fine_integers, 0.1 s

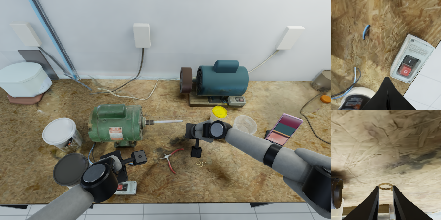R 560 -24 33, 44 -1 -90, 8 100 3, 17. L 346 283 112, 10 -2 -99, -93 -36 -9, 0. Camera 180 128 721, 60 -2 -80, 0 -100 2
56040,-2429,3332,1183,26782,202,1738,34605,28340,11245,-25541,17457,-1439,0

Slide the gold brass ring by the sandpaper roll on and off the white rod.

55834,-2786,2538,974,26690,-104,1024,34582,28324,11234,-25546,17460,-1435,0
